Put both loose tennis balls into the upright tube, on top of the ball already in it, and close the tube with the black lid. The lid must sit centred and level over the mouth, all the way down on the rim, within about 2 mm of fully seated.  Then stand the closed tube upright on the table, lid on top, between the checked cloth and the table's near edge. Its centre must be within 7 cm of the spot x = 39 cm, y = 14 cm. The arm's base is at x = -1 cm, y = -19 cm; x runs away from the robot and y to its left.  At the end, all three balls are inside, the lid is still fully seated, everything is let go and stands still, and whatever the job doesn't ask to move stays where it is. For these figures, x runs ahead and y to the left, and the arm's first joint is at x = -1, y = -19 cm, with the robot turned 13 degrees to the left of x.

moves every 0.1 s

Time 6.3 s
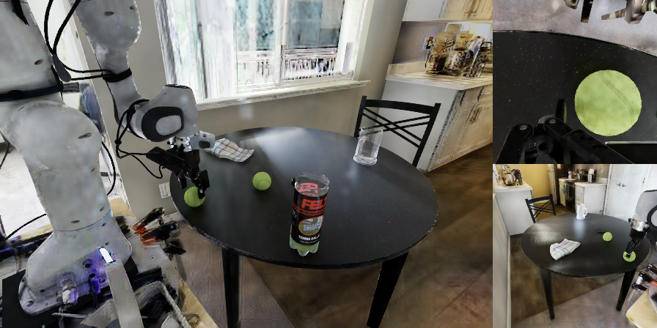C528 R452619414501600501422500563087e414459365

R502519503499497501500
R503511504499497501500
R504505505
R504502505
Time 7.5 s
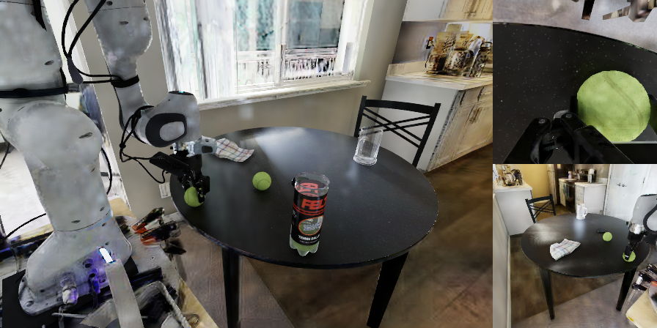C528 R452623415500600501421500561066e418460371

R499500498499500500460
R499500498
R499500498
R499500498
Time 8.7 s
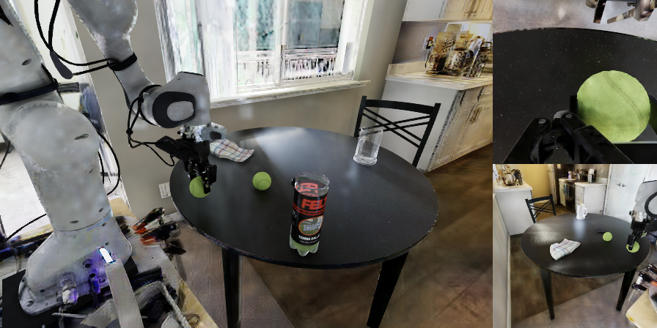C528 R461608409498600497427500568066e408457355

R558439467503511497490
R558442467503510497490
R558444468502510498490
R558446469502510498490
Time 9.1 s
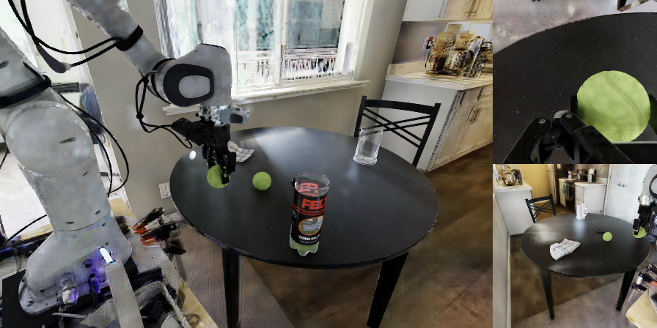C528 R478592399498600499437500578066e400458345

R558446470502510498490
R558448470501510498490
R557449471501509499490
R552454474501508499490
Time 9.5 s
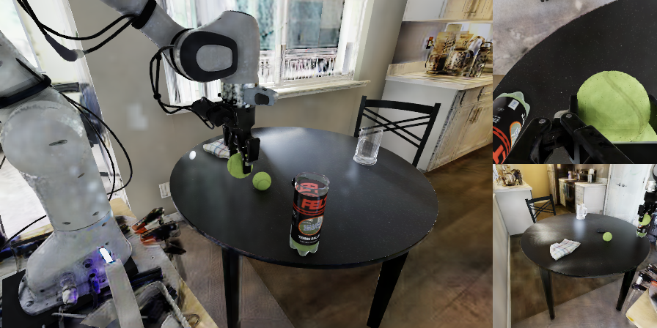C528 R494578389499600500448500585066e399458344

R548460478501506499490
R545468480500506499490
R545474481500505499490
R543479483499504500490
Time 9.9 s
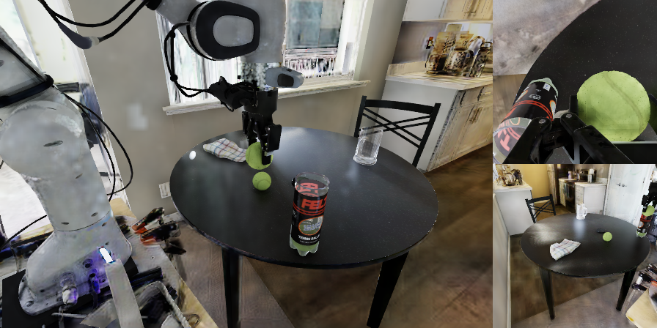C528 R506568382500600500456500590066e401458344

R545483482500507500490
R546485481500510500490
R546488482500512500490
R545492485501514500490
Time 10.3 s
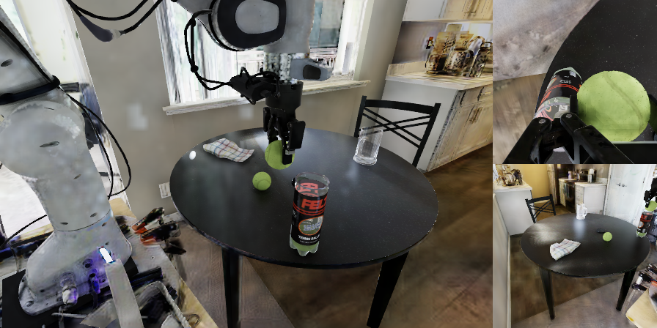C528 R518564374500600499466501594066e408458348

R542495489501514500490
R537497493502513500490
R532498496502512500490
R526498500503509500490
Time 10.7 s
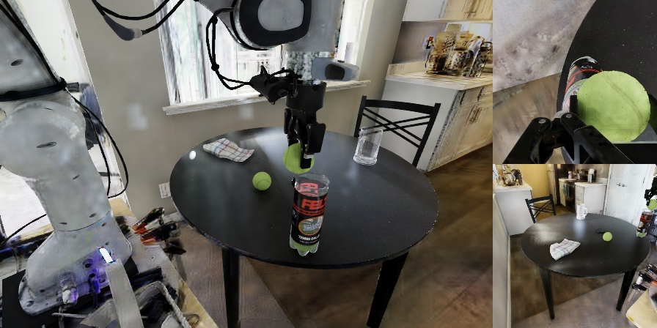C528 R527564368500600497479503598066e415458351

R522497502503507500490
R519497503503506500490
R517497504503505500490
R516497505504505500490
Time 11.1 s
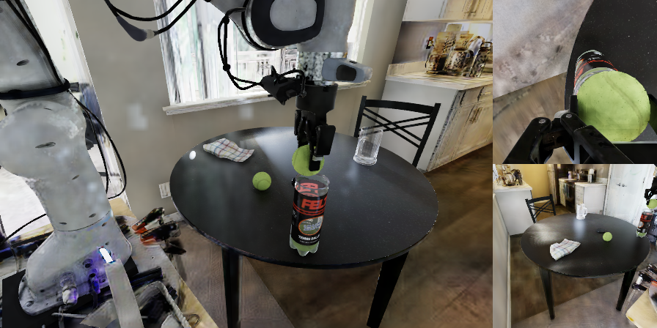C528 R531564366499600497485503599066e419458353

R515498505504504499490
R513498505504504499490
R512498506503503499490
R512497506503503499490
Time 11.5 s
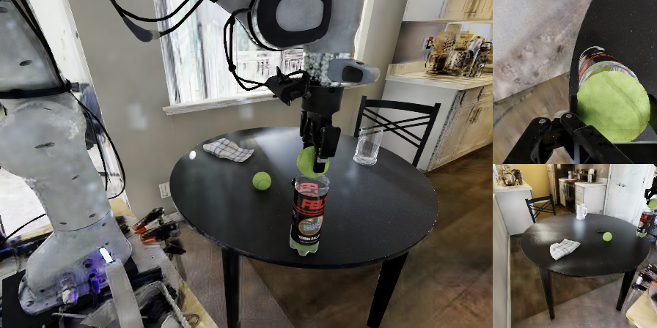C528 R533564365499600497489503599066e421459354

R510497508504502499490
R508497509504501499490
R507497509504500499490
R506497509504500499490
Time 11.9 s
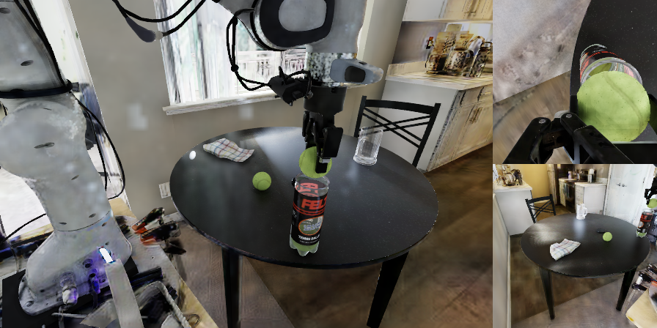C528 R534564364499600497490503599066e422459354

R505497510504500499490
R505497510504500499490
R505498508
R504499506
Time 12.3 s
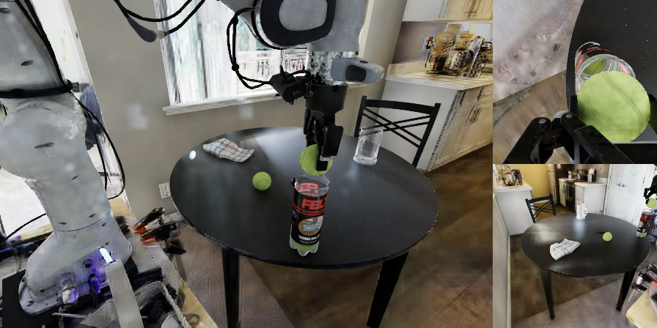C528 R535564366500600500492500600066e422459354

R503500503
R502501501
R501501500
hold
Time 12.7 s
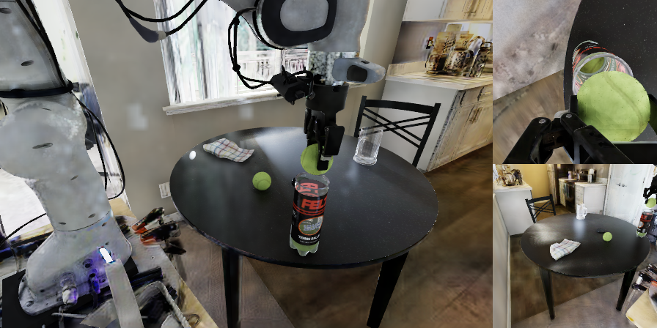C528 R535564367500600500490500600066e422459354

hold
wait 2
R500506500
R500512501
R499518501
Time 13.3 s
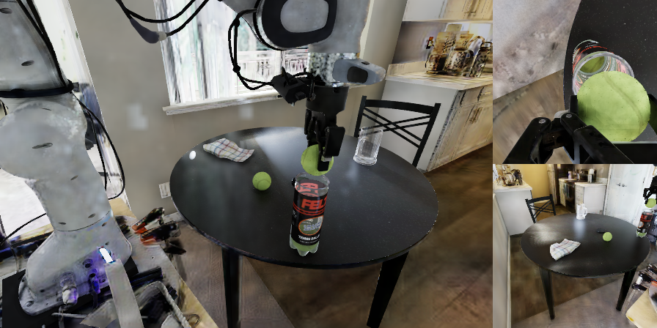C528 R536565367500600500490500600066e423459355

R498523501
R497524501
R496524501
R496520501
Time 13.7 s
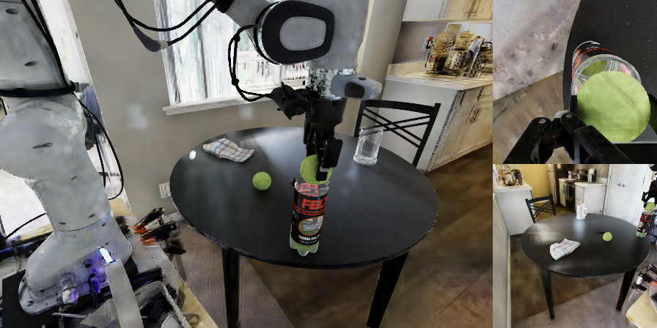C528 R536571367500600500490500600066e425460356

R496516501
R497510501
R497506501
R497503501
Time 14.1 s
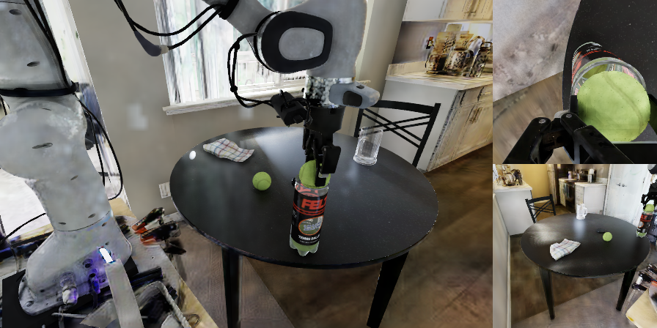C528 R536574367499600500490500600066e426460357

R497502500
R497502500
R497502500
R497502500500500500522
R497501500500500500522
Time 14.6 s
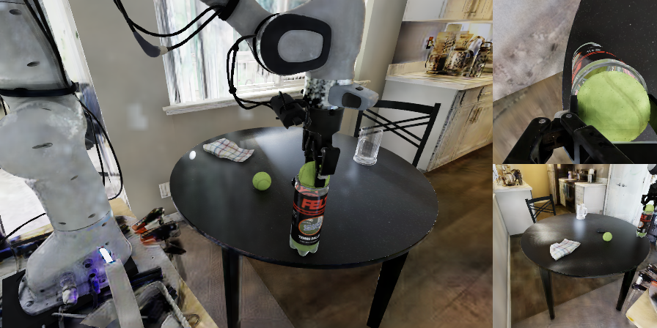C528 R535575367500600500490500600069e426460357

R498499501500500500522
R499499501500500500515
R498499501500500500506
R498499501
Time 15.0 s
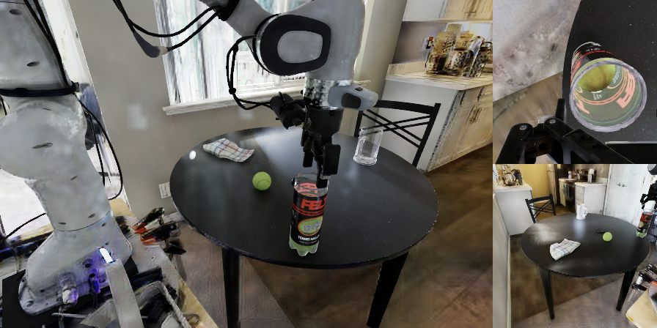C528 R535575367500600500490500600087e426460357

R498499501
R499499501
R499499501
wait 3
R498491504
R497482508
R492481521500497500500
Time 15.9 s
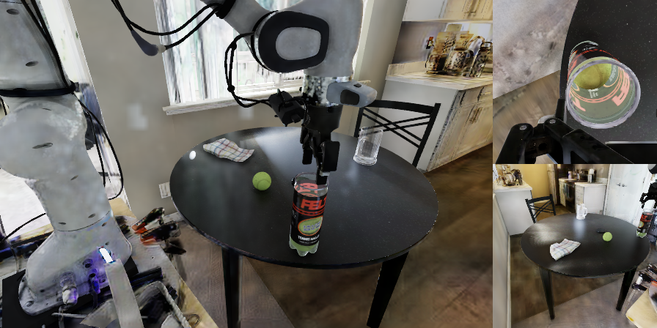C528 R535573369501600501489499599087e425460356

R486484532499496501500
R483489536499495502500
R480496539498495502500
R479500539498495502500
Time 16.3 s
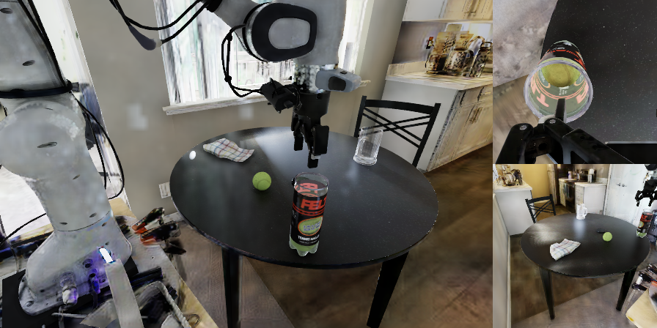C528 R532569381502600502482498598087e422459356

R480502535497496502500
R481505535497495502500
R482508535497494501500
R484510533497494501500
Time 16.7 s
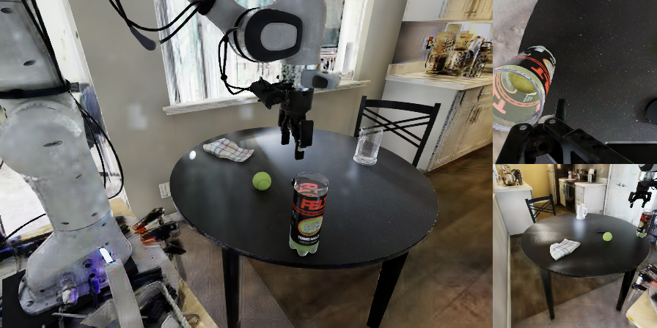C528 R526571394500600502475498597087e421459358

R486514534498493500500
R488518534498491500500
R490521533498491499500
R491525534498490500500
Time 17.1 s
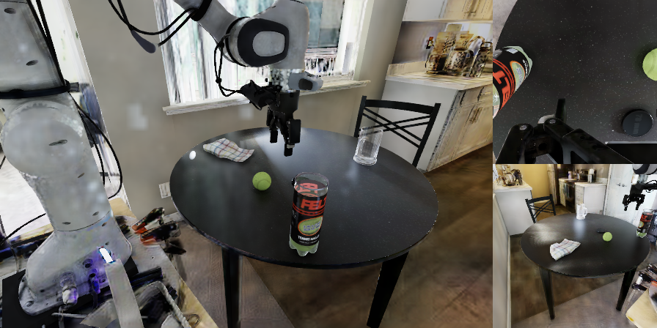C528 R520574405500600501466499594087e421459360

R493529535498489500500
R494529533498489500500
R495531534499488500500
R494532535499487500500
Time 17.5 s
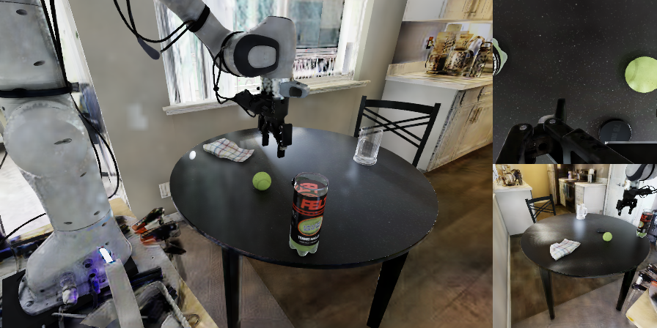C528 R516581415500600500456500590087e423460364

R495531533499488500500
R494533534500488501500
R494534535500488501500
R495533534500488501500
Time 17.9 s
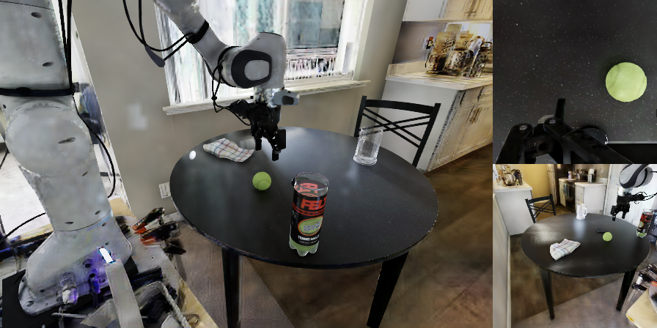C528 R512589425501600500445500583087e427462369

R497532531500491501500
R499529527500494501500
R502526523500496501500
R503522519500497501500
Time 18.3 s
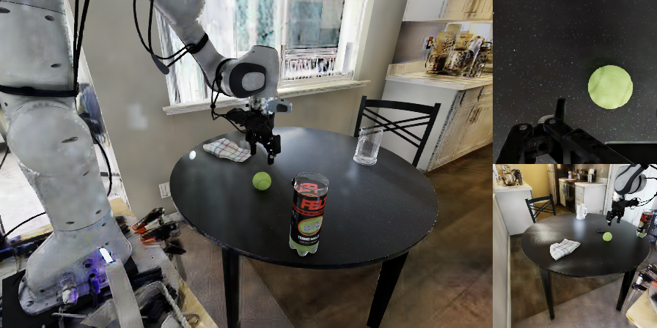C528 R509597432501600500439500580087e430464374

R504519517
R505516515
R505514513
R505513512500499501500
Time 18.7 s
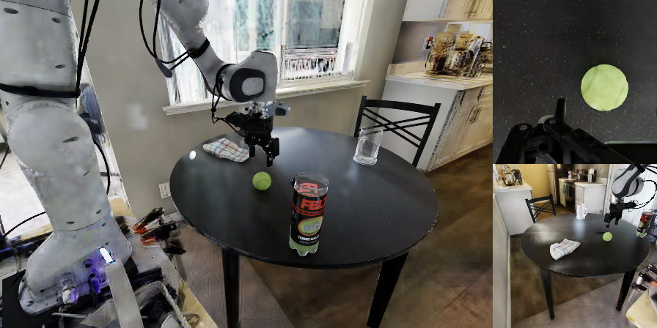C528 R509600434500600500438500579087e432465376

R505513511
R504514512
R504514512
R505512510
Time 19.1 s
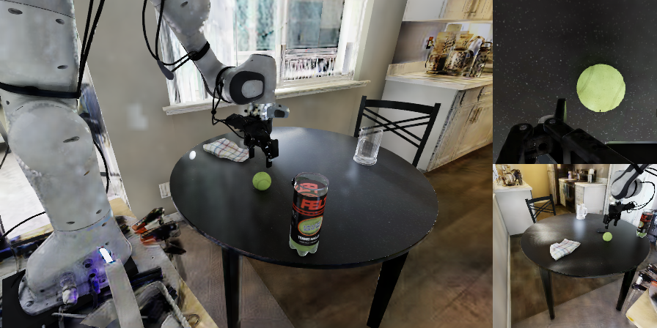C528 R508602436500600500437500578087e433466378

R505510508
R506508507
R506507506
R506506506
